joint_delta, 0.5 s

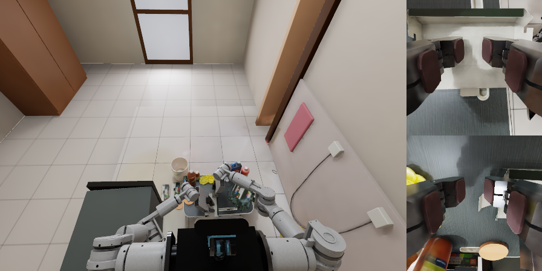R joints 154 -103 -1 32 77 -65 -44, 562 -79 34, 2 14 -99, -100 3 -1, 41. L joints -107 -99 146 -72 -27 68 39, 426 -57 18, -2 -46 -89, -100 5 0, 40. Camera -86 66 1549, 65 -3 -76, -3 -100 2

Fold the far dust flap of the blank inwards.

R500498495508493494521500 L500500500500500500500501
